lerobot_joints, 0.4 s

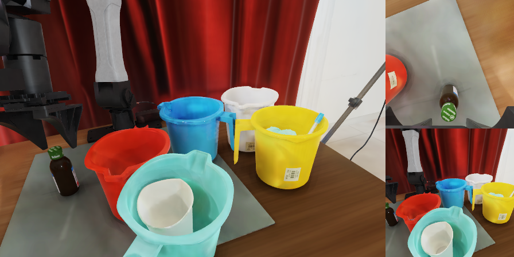R joints -30 77 59 -56 -3 -9, 207 -116 101, 26 -8 -96, -34 -94 -1, 52. Camera 654 5 310, -86 25 -45, 31 95 -7
{"j1.pos": -29.9, "j2.pos": 77.1, "j3.pos": 58.8, "j4.pos": -56.1, "j5.pos": -3.3, "j6.pos": -9.3, "grip.pos": 70}

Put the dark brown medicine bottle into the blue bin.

{"j1.pos": -29.5, "j2.pos": 76.5, "j3.pos": 56.1, "j4.pos": -50.6, "j5.pos": -3.3, "j6.pos": -8.8, "grip.pos": 73}
